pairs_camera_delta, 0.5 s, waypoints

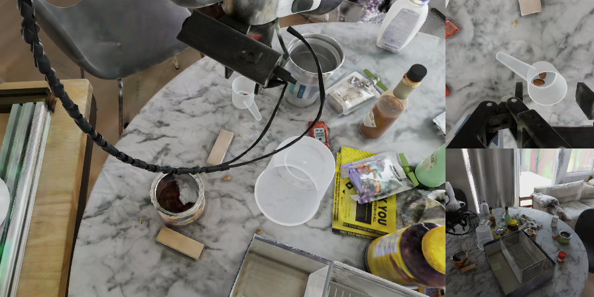R 39 -126 598, -1 45 89, -83 -50 25, 57. Camera 549, 0 -45 -90

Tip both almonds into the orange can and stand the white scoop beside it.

position x=+0 y=-32 z=-46 rotation rx=-26.7 ry=-18.4 rz=-8.7 grip=+13
